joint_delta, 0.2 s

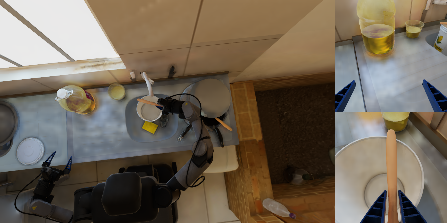R joints 90 -146 -78 -68 11 -50 -1, 512 -199 208, 27 72 -64, 93 -36 0, 18. L joints 27 22 69 -123 -66 -81 -38, 238 410 292, 88 -37 -28, -39 -92 0, 101. Camera 280 -240 1453, 14 -2 -99, -10 -99 0

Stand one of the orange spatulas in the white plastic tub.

R503500500496500505499482
